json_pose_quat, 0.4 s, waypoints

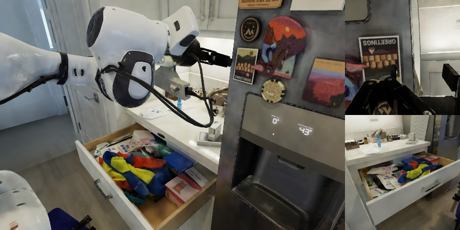R 474 -306 475, 87 -41 -27, 43 90 3, 68. Camera -82 -460 581, 79 43 -45, 48 -88 0
{"arm": {"position": [0.474, -0.306, 0.475], "rotation": [0.592, 0.187, 0.774, -0.122], "gripper": 0.068}}

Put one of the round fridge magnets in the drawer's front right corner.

{"arm": {"position": [0.434, -0.344, 0.556], "rotation": [0.687, 0.165, 0.688, -0.167]}}
